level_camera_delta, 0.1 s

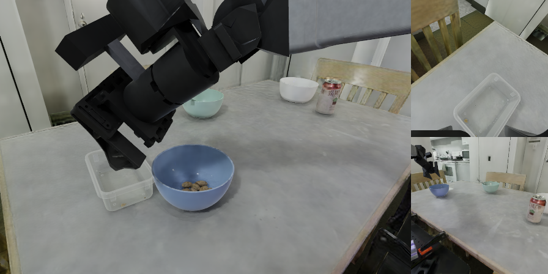R -111 195 320, -72 61 33, 23 -24 94, 74. Camera 323, 2 47 88, 100 -4 0

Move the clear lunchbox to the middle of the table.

R491526489501494494500
